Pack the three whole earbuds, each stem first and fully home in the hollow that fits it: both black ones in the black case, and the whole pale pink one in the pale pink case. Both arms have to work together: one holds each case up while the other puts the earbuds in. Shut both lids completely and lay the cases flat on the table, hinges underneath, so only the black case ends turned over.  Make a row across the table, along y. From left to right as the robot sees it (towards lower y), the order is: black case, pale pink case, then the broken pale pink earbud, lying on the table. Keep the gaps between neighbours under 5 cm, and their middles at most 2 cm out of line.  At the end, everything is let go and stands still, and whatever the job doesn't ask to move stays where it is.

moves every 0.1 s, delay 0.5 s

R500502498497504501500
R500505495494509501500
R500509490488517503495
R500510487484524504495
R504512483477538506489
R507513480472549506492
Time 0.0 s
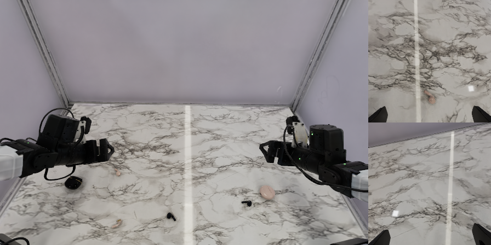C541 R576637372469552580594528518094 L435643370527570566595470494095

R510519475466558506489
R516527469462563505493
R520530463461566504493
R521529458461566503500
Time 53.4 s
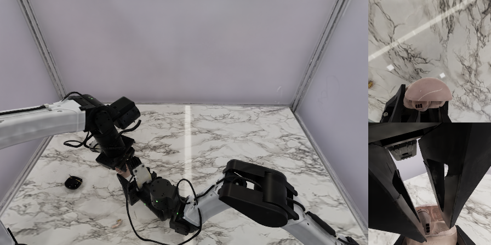C541 R456649356427499568568505573049 L459644356513598513544482588022

R500505500 L487486493496500505500
R500505500 L485496490495500506500
R500504500 L486503489494500506500
R499504500 L487504490495500505500
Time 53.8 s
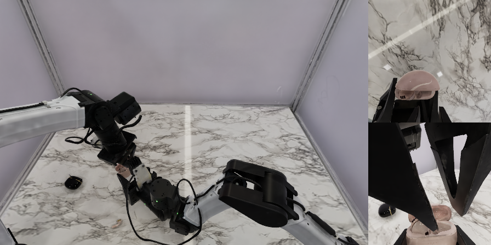C541 R456649356427499568568505573049 L461639358516598516544479587022

R499503499 L489504492496500505500
R499503499 L490503493496500504500
R499503499 L490503493496501504500
R499502500 L491503494497501504500
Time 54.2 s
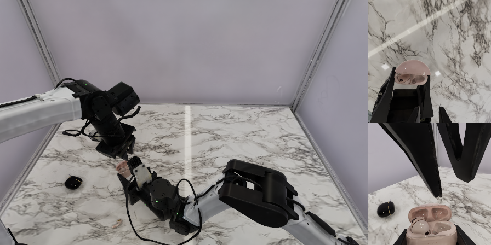C541 R456649356428499569569505572049 L461635358516598516543479588022

R500502500 L493502496498501503500
R499502499 L497502498
R500502500 L498501499
R500502500
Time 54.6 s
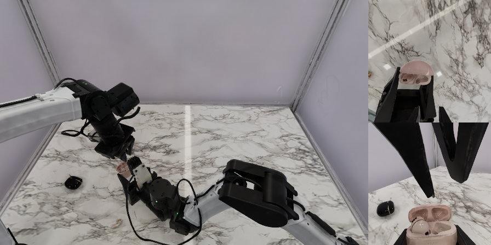C541 R456649356428499569569504572049 L460635357514598514543481588022

hold
hold
hold
hold
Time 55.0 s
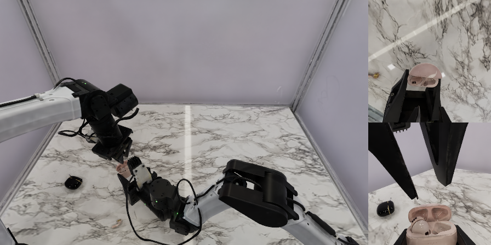C541 R456650356427500569569504572049 L458635356512599512544484588022

L498501502499500498500
L497502503497501495500
L493504506493503490493
L492506508490505484493
L493508507488507481491
L496510505487508480495
L500512505487509479500
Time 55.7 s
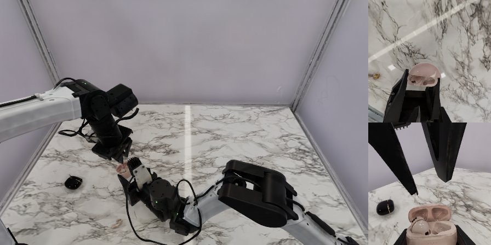C541 R456650356427500569569504572049 L457635357512599512544484588022

L501511505488510478500
L499510506491509482500
L497508506494507485500
L501506503496506489500
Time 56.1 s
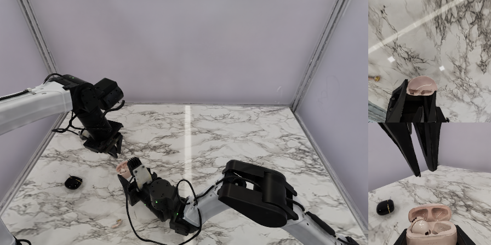C541 R456650356427500569569504572049 L451636361524597504543486589012

L504505501498505492500
L508512497498503493500
L510519495499502494500
L511526493499501495500
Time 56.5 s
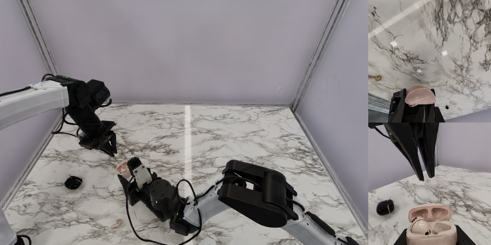C541 R456650356427500569569504572049 L447641365537593493545489589012

L512528494499501495500
L513521497501501495500
L513515499501500495500
L515508496500500495500
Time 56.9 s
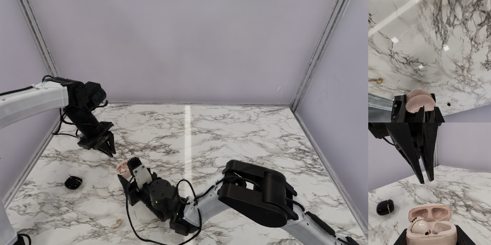C541 R456650356427500569569504572049 L446644365539592491547489588012

L517503494500500495500
L519499490499500495500
L519496488498500495500
L517495489498499496500
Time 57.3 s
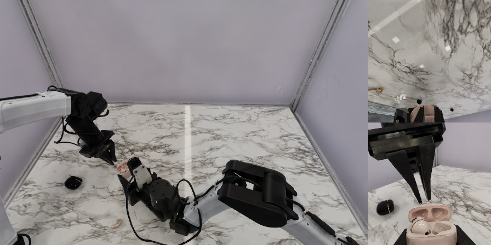C541 R456650356427500569569504572049 L446651364539592491547489588012

L516492490499499495500
L515490490499499495500
L515488489499499495500
L516486488500499495500
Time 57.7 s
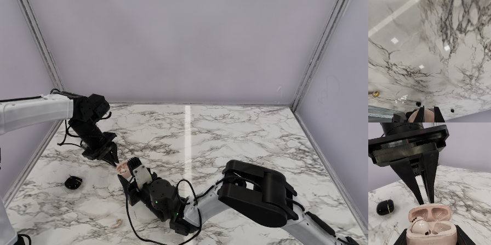C541 R456650356427500569569504572049 L448652363539591491548488587012

L515485489500499495500
L513486489500499495500
L513488490499500495500
L512491490499500496500
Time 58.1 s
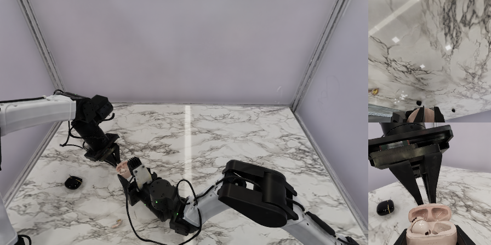C541 R456650356427500569569504572049 L450652362539591490548489587012

L512492490499500496500
L512491491499500496500
L512491491499500495500
L511492491499500496500
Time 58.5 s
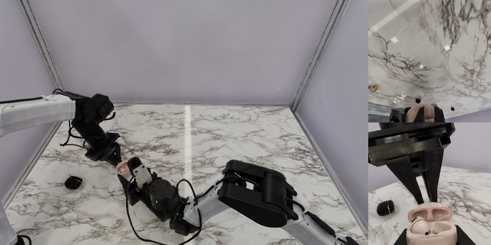C541 R456650356427500569569504572049 L451650362540591491547488587012

L509495493498500496500
L505499495498500497500
L499502499
L498502500
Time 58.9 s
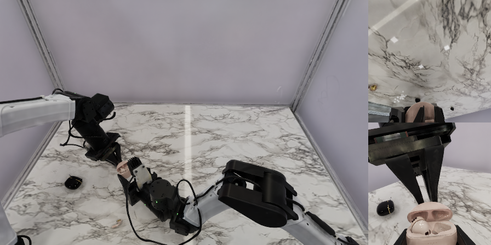C541 R456650356428500569569504572049 L452649362540591492547487587012

L498501500
hold
hold
hold
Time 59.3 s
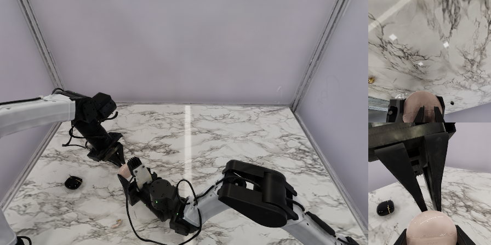C541 R456650356428500569569504572049 L455648360542590491548486587012

hold
hold
L499497501
L499493501
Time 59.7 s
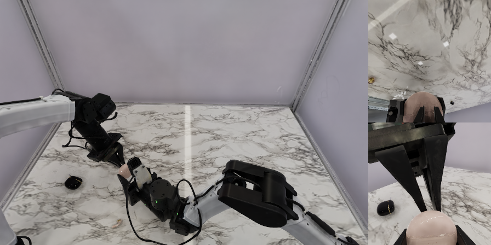C541 R456650356427500569569504573049 L454648359543590491547487587012

L498486501
L497480501
R508502499495500494490 L497465501
R516504498490500489490 L496454502
R534508495479500477490 L495452502
R547501493471501470490 L493456501
R560494492463502463490 L492466498
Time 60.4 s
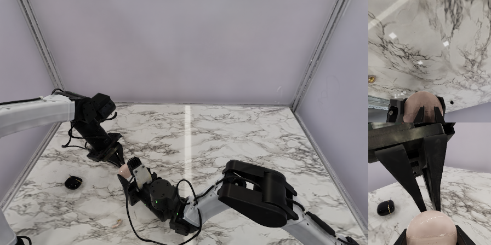C541 R456650356427500569569504573049 L454647359543590490547488588012

R570498493458503457490 L492473498500501503500
R582520491452503449490 L493482499501501503500
R591539486447503441490 L493489501501501503500
R595548479447502440490 L493495502502501503500
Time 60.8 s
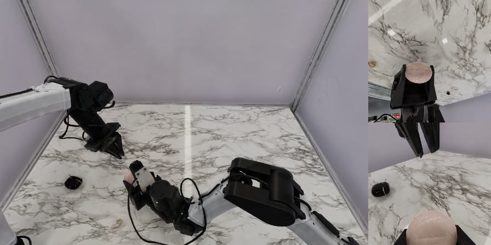C541 R463656353429524566569502573049 L455635360545589490546486588012

R599544475448502442490 L494496504502501503500
R591542474456502451490 L495496506503501502500
R582548474464502459490 L495496506504501502500
R567551473474501469490 L496498506503501502500
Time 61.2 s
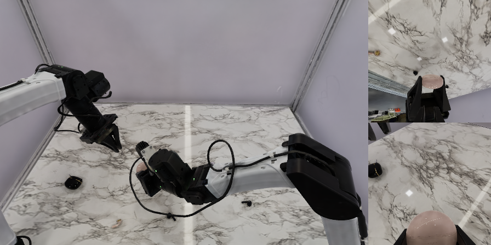C541 R475650355442561555571504570049 L455629359545589489546487588012

R547543476483499480490 L496501504502501503500
R528532483490499489490 L497501503502500503500
R520527489494499492490 L497502502
R515523493496499494490 L498504501
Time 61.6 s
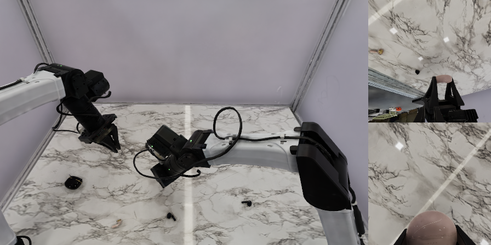C541 R492656354472592529573501568049 L454628359545589489547487588012

R512522496497499495490 L499503500
R511519496498499496490 L500502500
R511516497498499496490 L501502500
R511513497498499496490 L501502500
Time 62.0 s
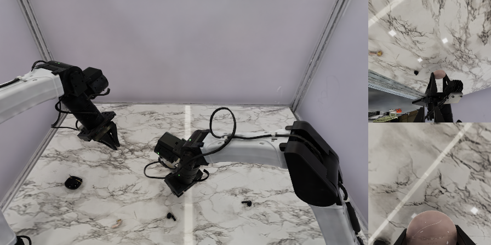C541 R501665349485597517574499568049 L453627360544589491547486587012

R510510497498499496490 L501502500
R511510497498499496490 L501502499
R512510497498499495490 L501502499
R511509497498499496490 L501502499
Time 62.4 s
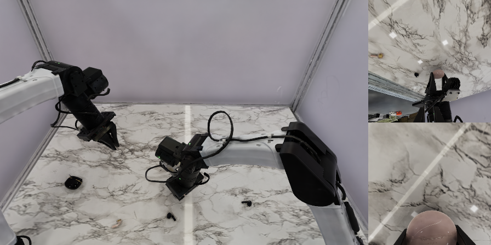C541 R501668349486598517574499568049 L453627360543590491547486587012

R508506498498500497490 L500502499
R506504499 L500502499
R504502500 L500502499
R503501499 L500502499
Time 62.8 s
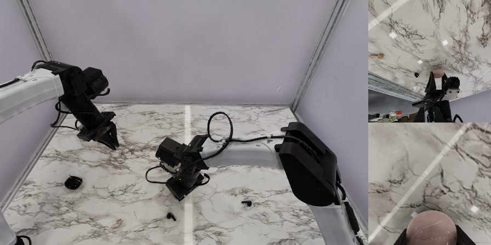C541 R502669348486598517573499568049 L453627360543590491547486587012

hold
hold
hold
hold
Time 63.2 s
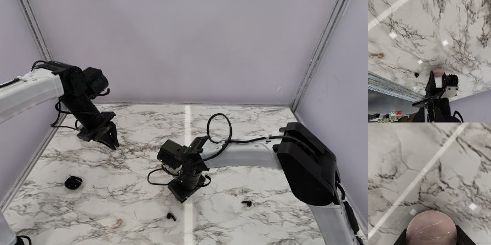C541 R503671348488598515573498568049 L453627360543590491547486587012

hold
R499499500500500500516
R499499500500499500516
R499499500500499500514
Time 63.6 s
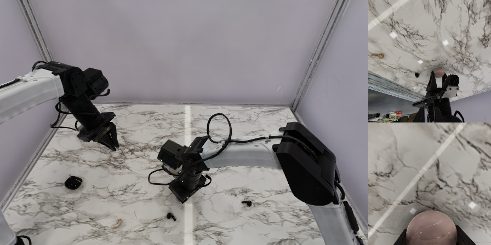C541 R504671348489598515573498568049 L453628360542590491547487587012

hold
hold
R499499501
R498499501
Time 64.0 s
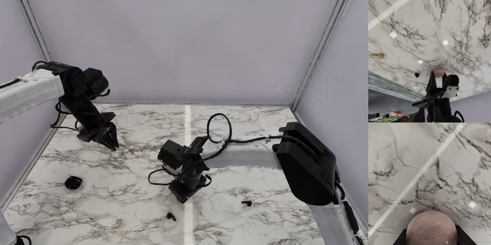C541 R504671348489598515573498568063 L453628360542590490547487587012

R498499501
R499497501
R499494501
R499488501
R498483501
R499476501
R501471500
R514469498500495500494
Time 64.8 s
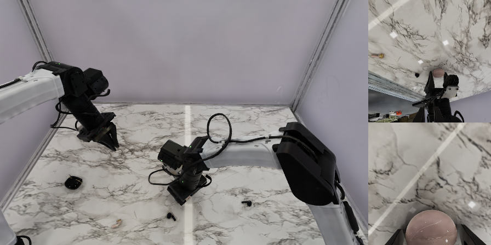C541 R504671348490598514573498568064 L453628360542590490547487587012

R525467497500491499494
R551466495499482498484
R575468492497474496485
R589475488495468494484
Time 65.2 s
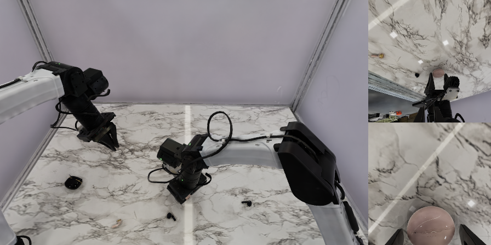C541 R505669348491599513573497569064 L453628360542590490547487587012

R588480488495465493489
R580488487495465494490
R576495484495465493494
R564503485495470494500
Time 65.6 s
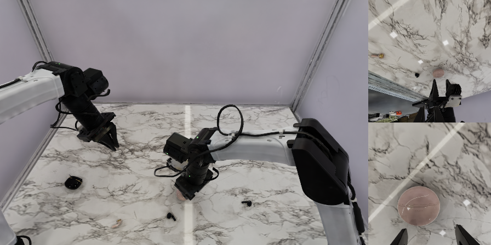C541 R516663347493599510564497576047 L453628360542590490547487587012

R552507487496475496500
R533510490498482498500
R520511492499488500500
R508506496501492501500
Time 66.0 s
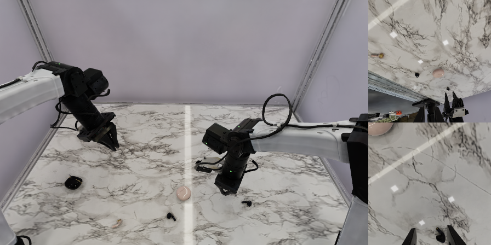C541 R543659345498600503541498591033 L453628360543590490547487587012

R502501499502495502500
R500497501503498502500
R501496500502499502500
R501496499
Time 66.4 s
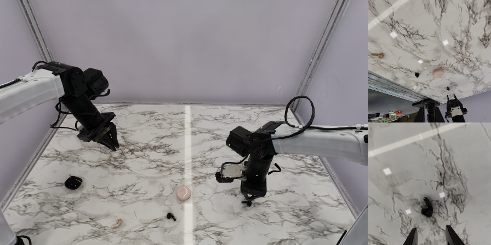C541 R557662341503600497524502597033 L453628360543590490547487587012

R501496499
R501497499
R501498499
hold
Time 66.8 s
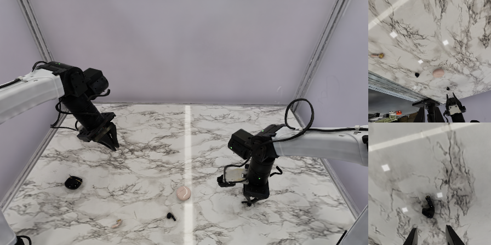C541 R557663341503600498520502598033 L453628360543590490547487587012

hold
hold
hold
R500504499500502500500
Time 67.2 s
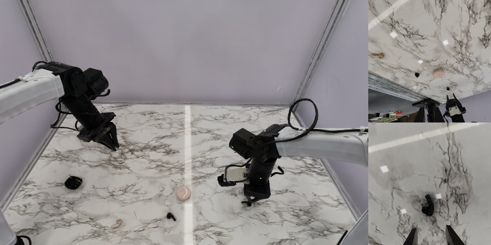C541 R557662341502600499519500598033 L453628360543590490547487587012

R500507498500504500500
R500511497500506500500
R500513498500508500500
R498517499500509500500
R498521499501509500500
R497522500500507500500
R498522500500505500500
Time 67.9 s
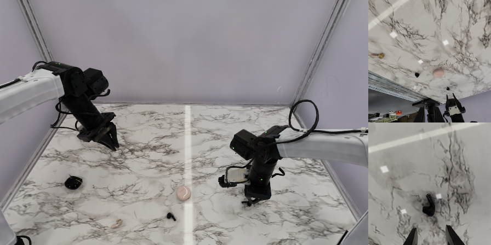C541 R558664341502600499521501598033 L453628360543590490547487587012

R496517501500503500500
R496513501
R497509500
R498508499
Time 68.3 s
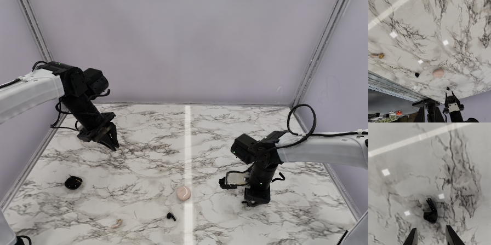C541 R558668340501600500527500596033 L453628360543590490547487587012

R499507498498502499495
R499507498498502498495
R499506498498502498495
R499506498498502498495
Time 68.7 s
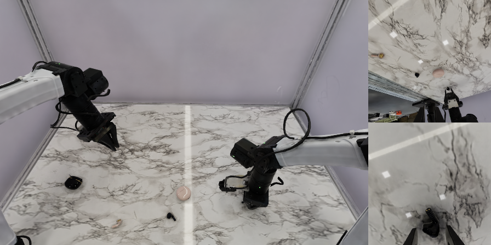C541 R558671341500600501528499596033 L453628360543590490547487587012

R498504498498501499495
R498502499499501500495
R499502500499500499495
R499502500499500499495
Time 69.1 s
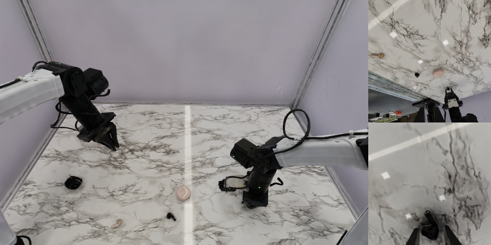C541 R558672340501600501529499596028 L453628360543590490547487587012

R499502499499500499495
R499502499499499500495
R500502499499499500495
R500502499499499500495
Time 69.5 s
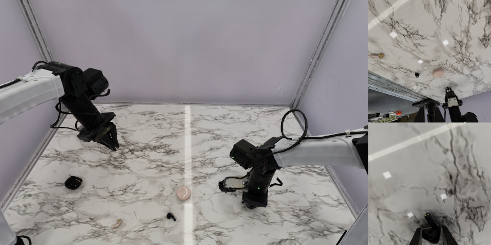C541 R558672340501600500531500595021 L453628360543590490547487587012

R500502499499499500495
R500502499499499500495
R500502499499499500508
R500502499
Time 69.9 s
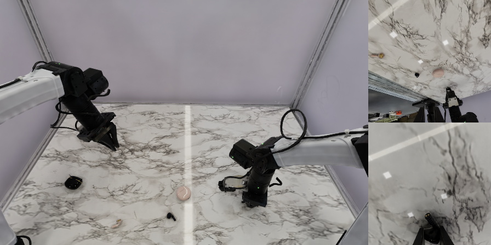C541 R558672341501600500531500595017 L453628360543590490547487587012

R500502499
R500502499
R500502499
R500502499
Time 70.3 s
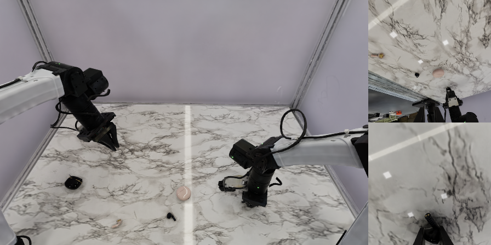C541 R558672341501600500531500595017 L453628360543590490547487587012

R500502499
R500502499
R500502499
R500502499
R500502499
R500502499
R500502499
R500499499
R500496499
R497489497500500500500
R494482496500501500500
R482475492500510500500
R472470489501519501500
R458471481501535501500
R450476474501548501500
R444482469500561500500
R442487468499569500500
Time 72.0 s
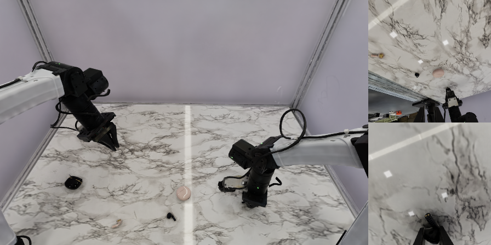C541 R557671340502600499532500595017 L453628360543590490547487587012

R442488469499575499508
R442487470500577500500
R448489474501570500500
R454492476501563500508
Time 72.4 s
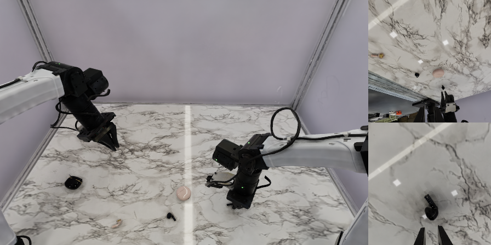C541 R541664333501600500560499580015 L453628360543590490547487587012

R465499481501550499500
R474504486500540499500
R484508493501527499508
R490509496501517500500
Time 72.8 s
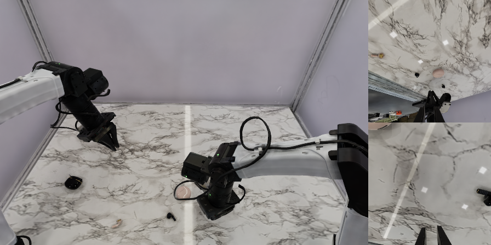C541 R522664324501600499595499532014 L453628360543590490547487587012

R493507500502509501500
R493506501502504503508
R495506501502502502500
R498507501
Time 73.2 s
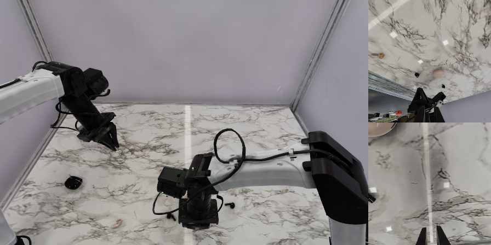C541 R513667318503600498600497492012 L453628360543590490547487587012

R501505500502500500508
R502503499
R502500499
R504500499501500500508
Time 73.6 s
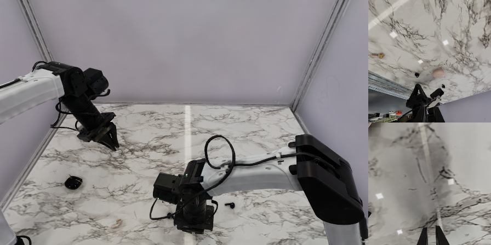C541 R511670318502600498599497484010 L453628360543590490547487587012

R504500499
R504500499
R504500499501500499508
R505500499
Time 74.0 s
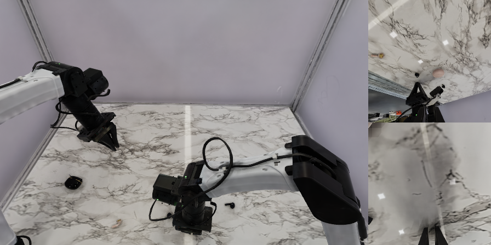C541 R510672318502600498599498484008 L453628360543590490547487587012

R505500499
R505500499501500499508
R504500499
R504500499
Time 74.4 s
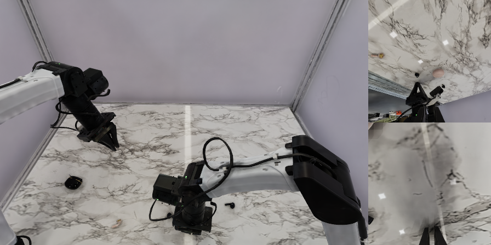C541 R510672318501600498599498484007 L453628360543590490547487587012

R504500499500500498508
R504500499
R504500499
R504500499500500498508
